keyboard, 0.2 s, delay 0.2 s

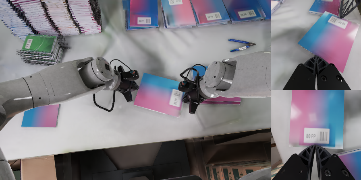R 205 765 252, -25 97 6, 26 1 97, 0. L 6 770 310, 52 83 17, 28 2 -96, 0. Camera 815, 0 93 36, 100 0 0

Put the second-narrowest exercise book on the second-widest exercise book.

R> d11 w2 q1 L> d11 q1
